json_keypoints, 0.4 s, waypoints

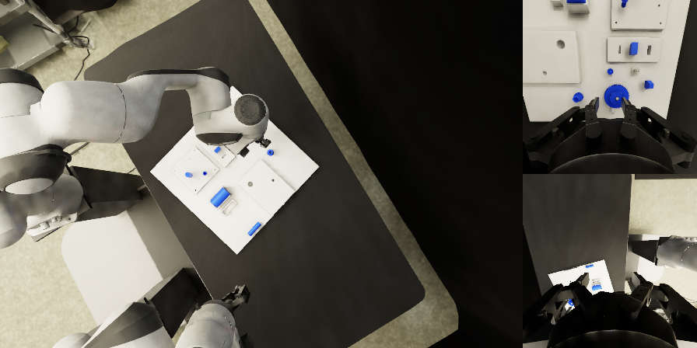R 337 -241 315, 1 1 -100, -100 0 -1, 85. L 617 95 58, -1 1 -100, -26 97 1, 46. Camera 546 -74 1176, 3 4 -100, 85 -52 0
{"right": {"points": [334.9, -242.2, 434.7, 389.0, -240.8, 315.4, 284.1, -241.2, 314.0]}, "left": {"points": [617.7, 93.7, 178.2, 608.0, 126.2, 58.5, 625.1, 62.8, 57.9]}}

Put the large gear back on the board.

{"left": {"points": [613.2, 110.2, 169.3, 603.7, 142.4, 49.5, 620.8, 79.0, 49.1]}}
